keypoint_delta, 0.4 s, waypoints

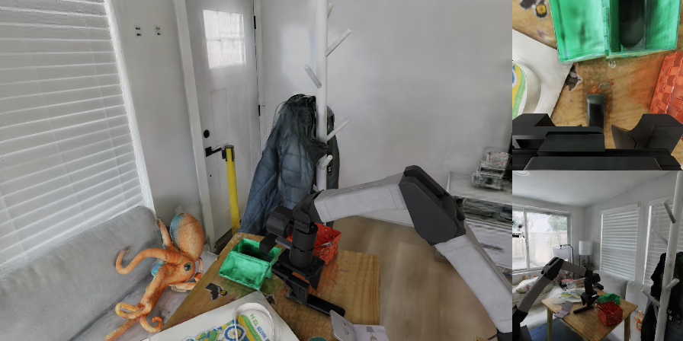R 105 594 618, -14 99 10, 58 0 82, 60. Camera 623, -2 36 93, 100 6 0

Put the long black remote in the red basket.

R497518503496498501496498501
